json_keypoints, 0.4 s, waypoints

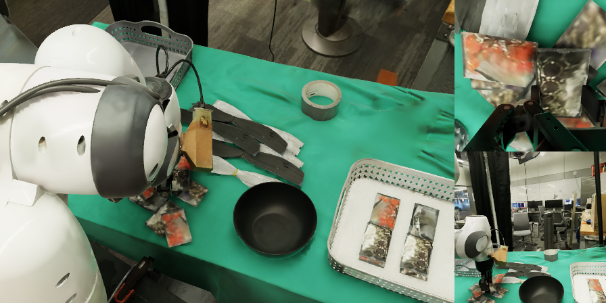R 387 206 16, 7 8 -99, -79 -60 -11, 46. Camera 10 -227 961, 45 32 -83, 58 -82 0
{"arm": {"points": [378.0, 196.3, 135.5, 413.1, 226.1, 19.9, 360.7, 186.5, 12.7]}}

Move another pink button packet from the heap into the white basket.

{"arm": {"points": [380.0, 159.5, 216.5, 408.2, 185.6, 99.9, 366.7, 154.3, 94.6]}}
